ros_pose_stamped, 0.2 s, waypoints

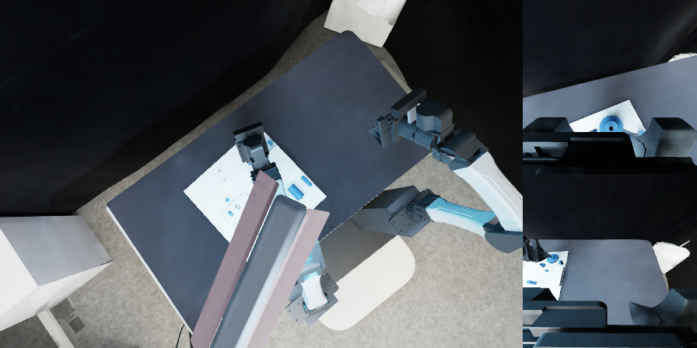R 332 -255 231, 74 -2 -67, -2 -100 0, 74. L 564 84 64, 70 -22 -68, -30 -95 -1, 49. Camera 355 200 1075, 10 -8 -99, -62 -78 0
right_pose: {position: {x: 0.3322, y: -0.2555, z: 0.2313}, orientation: {x: 0.915, y: -0.011, z: 0.404, w: 0.006}}
right_gripper: {position: 0.0740}
left_pose: {position: {x: 0.5637, y: 0.0836, z: 0.0640}, orientation: {x: 0.905, y: -0.141, z: 0.398, w: 0.057}}
left_gripper: {position: 0.0488}

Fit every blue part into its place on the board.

right_pose: {position: {x: 0.3322, y: -0.2554, z: 0.2312}, orientation: {x: 0.915, y: -0.011, z: 0.403, w: 0.006}}
left_pose: {position: {x: 0.5609, y: 0.0814, z: 0.0543}, orientation: {x: 0.907, y: -0.135, z: 0.396, w: 0.058}}
left_gripper: {position: 0.0492}
